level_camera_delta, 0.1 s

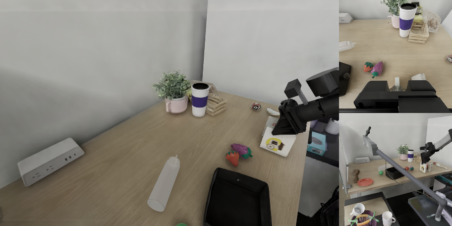R 370 361 421, -57 66 48, 65 0 76, 11. Camera 450, -2 53 85, 100 4 0

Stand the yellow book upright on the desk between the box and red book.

R498500499500498501489
